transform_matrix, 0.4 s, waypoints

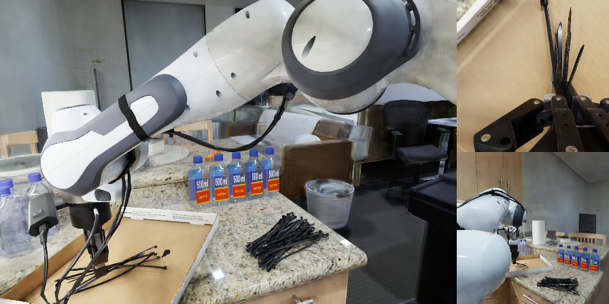R 608 454 36, 0 0 -100, 99 14 0, 7. Camera 11 435 422, 87 -43 -24, -45 -89 -2
matrix: -0.144 0.990 -0.002 0.608 0.990 0.144 -0.003 0.454 -0.002 -0.002 -1.000 0.036; gripper: 0.007

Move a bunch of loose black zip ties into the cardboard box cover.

matrix: -0.139 0.990 -0.006 0.609 0.990 0.139 -0.003 0.452 -0.002 -0.006 -1.000 0.027; gripper: 0.000
